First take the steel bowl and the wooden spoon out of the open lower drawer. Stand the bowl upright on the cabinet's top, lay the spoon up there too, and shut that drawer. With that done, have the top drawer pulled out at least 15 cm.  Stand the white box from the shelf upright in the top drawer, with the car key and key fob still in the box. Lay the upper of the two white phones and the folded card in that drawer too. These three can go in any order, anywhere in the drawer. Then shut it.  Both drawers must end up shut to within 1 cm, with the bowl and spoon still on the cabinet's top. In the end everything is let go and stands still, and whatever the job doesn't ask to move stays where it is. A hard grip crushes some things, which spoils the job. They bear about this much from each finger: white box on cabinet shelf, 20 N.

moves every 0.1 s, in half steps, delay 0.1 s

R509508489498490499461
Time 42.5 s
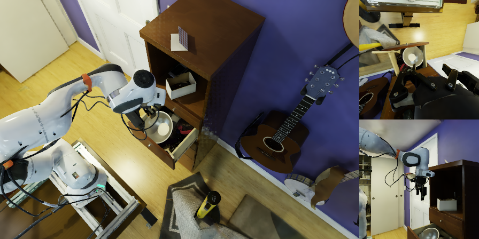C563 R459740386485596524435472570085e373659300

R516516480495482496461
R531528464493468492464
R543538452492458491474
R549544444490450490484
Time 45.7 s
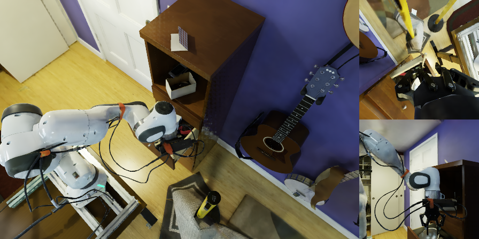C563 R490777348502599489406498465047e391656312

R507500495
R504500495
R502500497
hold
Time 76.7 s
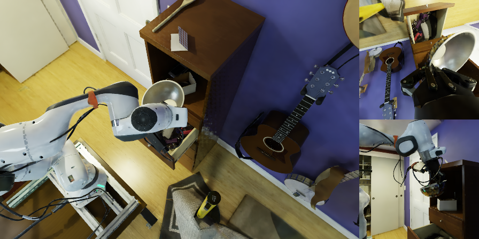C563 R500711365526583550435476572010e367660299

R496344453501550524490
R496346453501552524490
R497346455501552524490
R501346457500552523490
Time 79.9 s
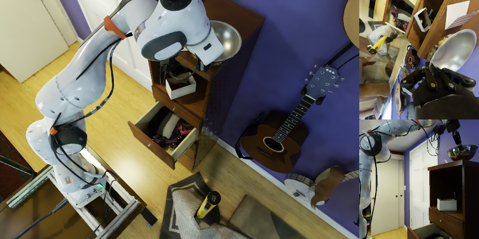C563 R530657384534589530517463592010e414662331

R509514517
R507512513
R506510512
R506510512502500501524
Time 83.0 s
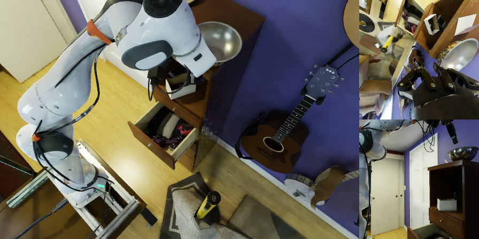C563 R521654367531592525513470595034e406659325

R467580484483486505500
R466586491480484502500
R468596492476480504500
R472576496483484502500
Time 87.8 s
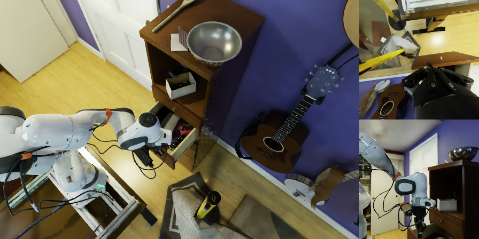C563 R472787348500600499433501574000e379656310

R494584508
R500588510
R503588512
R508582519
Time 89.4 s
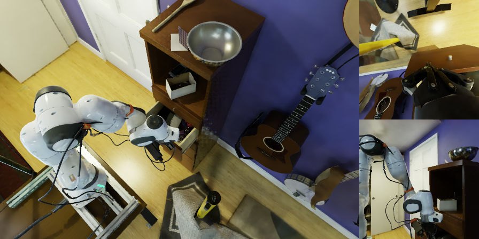C563 R487809368513599511437500577000e409660333

R572502580517512478500
R568502569515512478500
R572502570515512478500
R575502569516514477500
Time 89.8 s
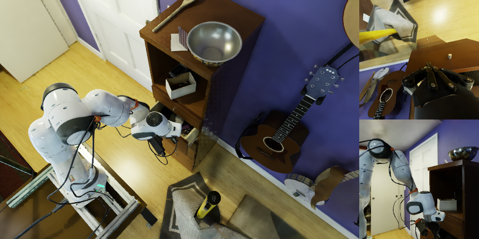C563 R495809379523596517440500580000e414663338

R567500560515512481500
R564500555514512483500
R558500549512510484500
R548500533507508488500
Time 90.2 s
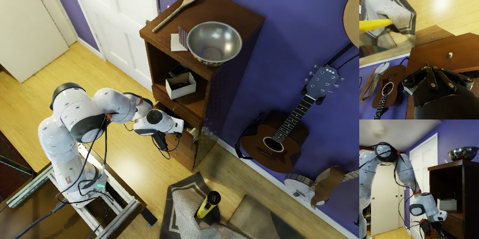C563 R502810388532592523444499583000e420667341

R542500528505508491500
R538498522503506492500
R537496524502506494500
R535496523502506494500
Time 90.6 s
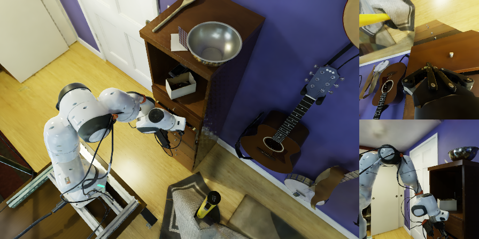C563 R506810392535591525445498583000e423669342

R532496520501506496500
R526496515501506496500
R524496514500506497500
R524496514501506498500
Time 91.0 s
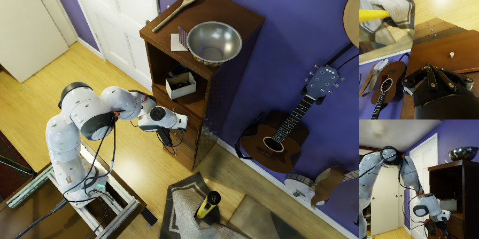C563 R509810395536590525445499583000e424671344

R524496514501506498500
R522496515503506500500
R520496510502506501500
R515496507502508501500
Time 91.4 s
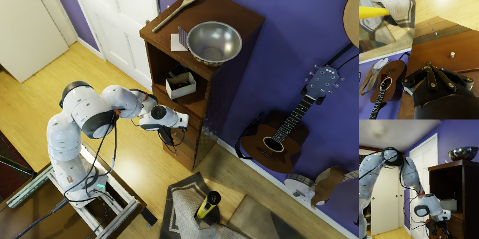C563 R511810397537590525444500583000e425671346

R513496506502508501500
R512494507503506500500
R512494507503506500500
R512494507503506500500
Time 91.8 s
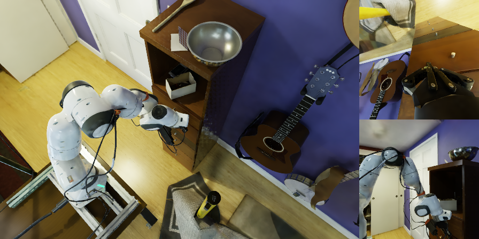C563 R511810397536590524444500583000e424672347

R512494507503506500500
R512494507
R512494507
R512494507
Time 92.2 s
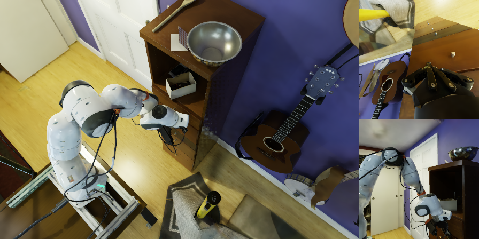C563 R511810397536590524446499584000e424672347

R512494507
R512494507
R512494507
R494484498
R477474487
R445450480501496498536
R415426472500492500536
R397402485497480500534
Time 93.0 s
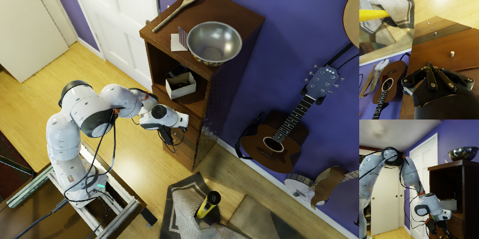C563 R510808397537590524446499584007e422670346

R388388501495468503524
R386384515495460506515
R387386521495458509506
R401406509494464508500
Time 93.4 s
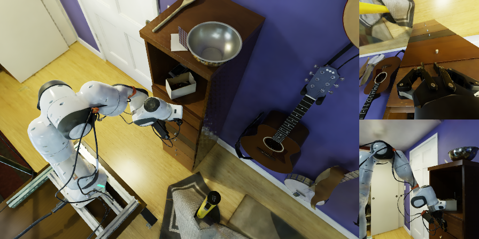C563 R500793402533590529434500575036e409663340

R416426500495470506500
R500500500500500500500
R500500500500500500500
R512508491501506498500
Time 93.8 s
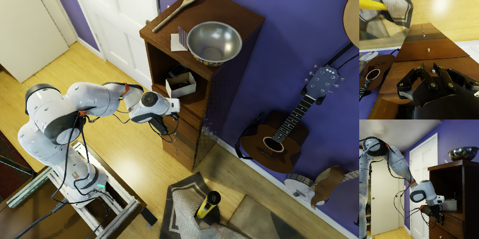C563 R495788405528591531429498571035e404660335

R511508493
R508506496
R507504498
R507504498
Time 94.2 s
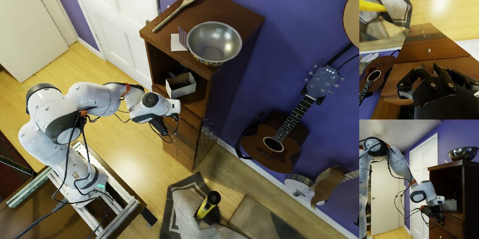C563 R496788404528591530430498572035e404660336

R507502498
R504502498
hold
hold
R497496500
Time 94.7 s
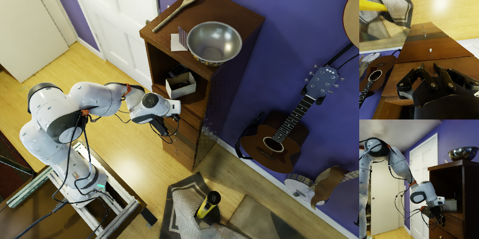C563 R497789404530591530431499572035e405660337

R497496500
R497496500
R486496486
R474496475
R473496473
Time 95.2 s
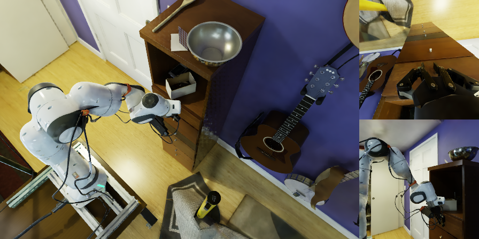C563 R497789404530591530431499572035e405660337

R459486478498492503500
R447478484495484503500
R442472493493478505500
R438470497491476508500
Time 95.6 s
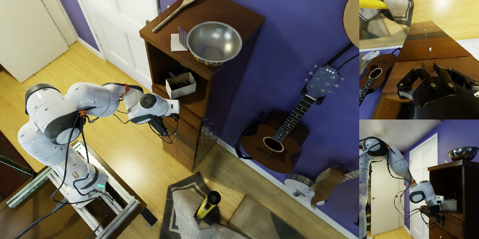C563 R496787404531590531429500570035e403659335

R446480491493482509500
R456492481494488508500
R466502476494494508500
R468510472494494508500
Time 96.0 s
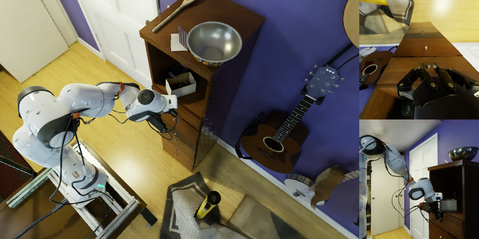C563 R493782407529590533424500565035e400658332

R470512474494494508500
R470512474494494508500
R476506476495496506500
R486502482
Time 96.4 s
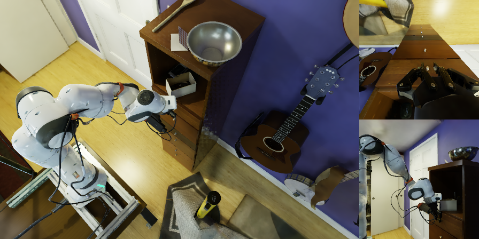C563 R490784406526591532423499564035e399658331

R496498486
R501498493
hold
hold
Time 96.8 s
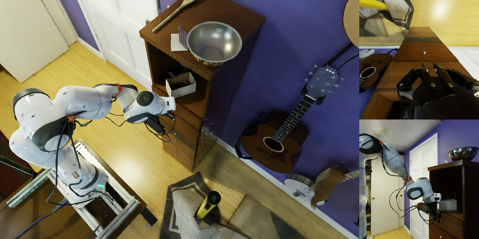C563 R488783403524592531423499563035e398657329

R503502502
R502502504
R502502504
R502502504
R502502504
R502502504
R502502504
R502502504
R513508516
R523514529
R533518536
R539522544
R538524542
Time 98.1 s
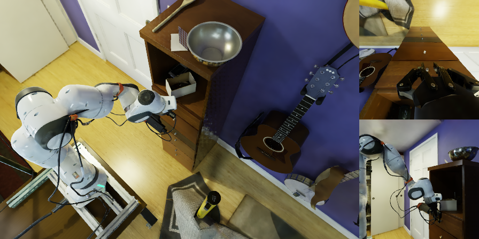C563 R490784405524592531422500563035e399658331

R535524540
R526518531
R520510523
R515504517
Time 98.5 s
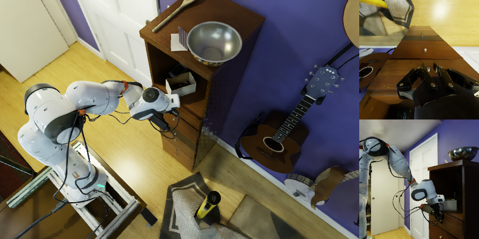C563 R493787409524592530422500563035e403660336

R511500511
R510500510504502498464
R510500510503502500464
R508500509501500498467
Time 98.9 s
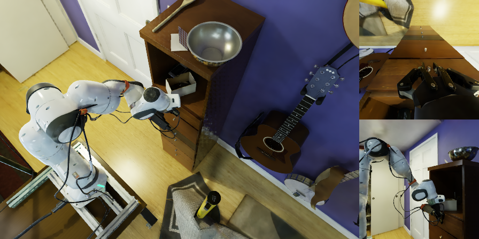C563 R494787410524592530423499563028e404660337

R507502508501500498477
R505502504500500497486
R506502502500500497488
R506502502500500497488
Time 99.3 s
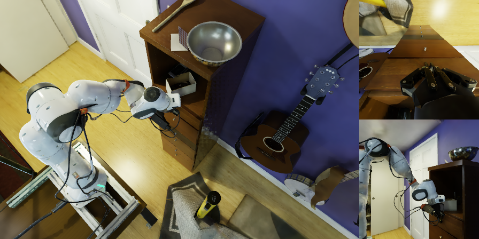C563 R494787410524592531423499563011e404660337

R506502502500500497488
R506502502
R506502502
R506502502
R506502502
R489502481497500500490
R471502459495500503490
R451502436491500505490
R433502414488500509490
R423504401487500510490
R413504391486502512490
R408504384486502514490
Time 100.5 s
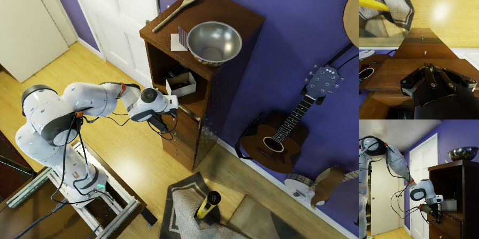C563 R490787405523593528422500563012e401659333

R410502388486502514490
R408502384485502516490
R406502383485502516490
R411502390486504514490
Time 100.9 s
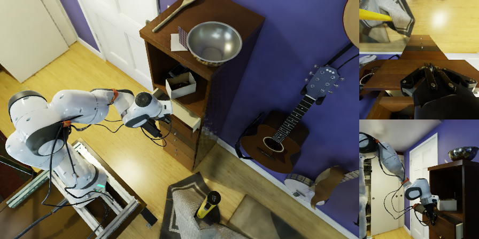C563 R481787395518596523422500562012e394656325

R411502390486504514490
R411502387484504513490
R414502392486504512490
R413502391486504512490
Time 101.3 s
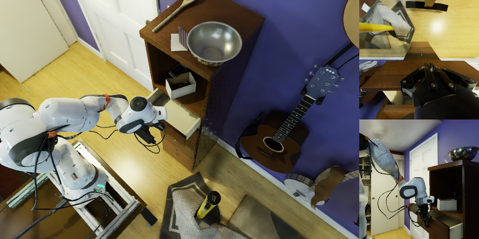C563 R472787384513597518422499562012e387656317

R414502392486504512490
R418502397487504510490
R433502414488504509490
R441502423489504507490
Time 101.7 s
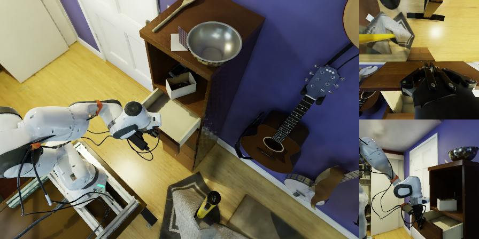C563 R464787374509599513422498563012e378656310

R446502432491504505490
R453502437491502505490
R456502443490502503490
R460502448490502503490
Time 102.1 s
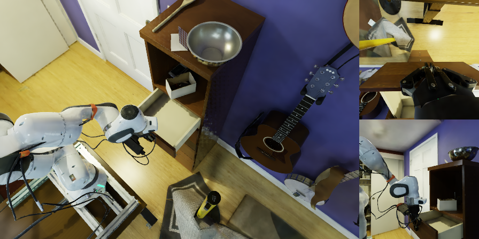C563 R459787368507599511422498563012e373657306

R468502457493502502490
R473502463493502502490
R481502472494502501516
R486502479494502501516
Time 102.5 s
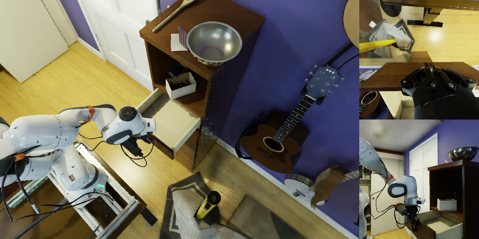C563 R457787366506599510422498563012e370658304

R490502484496502499516
R495502491497502500508
R496502492
R496502492
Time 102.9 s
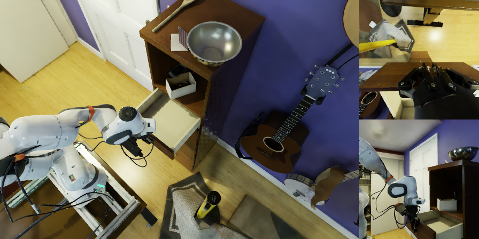C563 R457787366506599510422498563028e370658304

R496502492
R496502492
R496502492
R496502492
R496502492
R495502493
R495502493
R495502493
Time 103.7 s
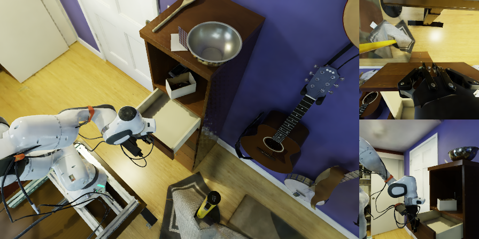C563 R457788365506599509423499563028e370658304

R495502496
R495500496
hold
hold
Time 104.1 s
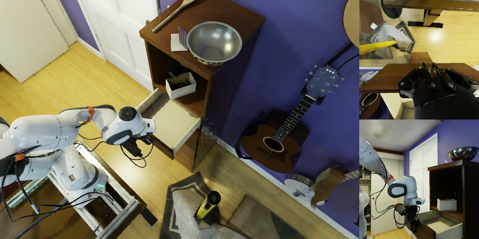C563 R457788365506599509423499563028e370658304

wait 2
R498470499
R497444498
R497400495
R498364496
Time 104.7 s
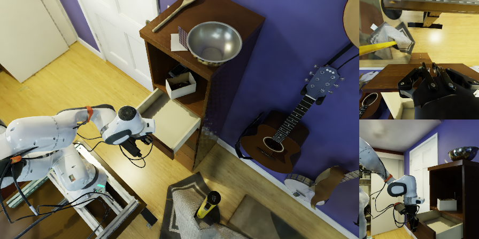C563 R456785364505600508423498563028e367659302

R503340505501498493500
R509332515499496492500
R520338533497490488500
R530348549493486487500
